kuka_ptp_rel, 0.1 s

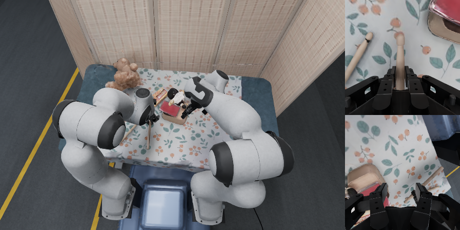R joints 8 -13 0 -147 32 124 74, 389 -108 229, -14 43 -89, -73 57 39, 50. L joints -22 4 3 -153 -3 158 -62, 397 110 87, 1 -2 -100, 1 -100 2, 15. Camera -153 -41 1196, 48 1 -88, 4 -100 1

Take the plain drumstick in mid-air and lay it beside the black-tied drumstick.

R: PTP_REL {A1 0.24, A2 -0.07, A3 -0.09, A4 -0.04, A5 -0.26, A6 0.43, A7 -2.91}
L: PTP_REL {A1 0.27, A2 1.68, A3 -0.05, A4 -0.15, A5 -0.27, A6 1.85, A7 0.62}
L: GRIP(0.4)
